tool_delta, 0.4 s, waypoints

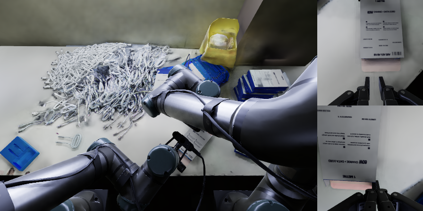R 191 735 294, 8 99 7, -77 2 64, 1. L 65 715 118, 20 96 19, 73 -1 -68, 21. Camera 757, 0 89 46, 100 0 0

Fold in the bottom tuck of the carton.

R498500502499511500499 L499500500499501390500
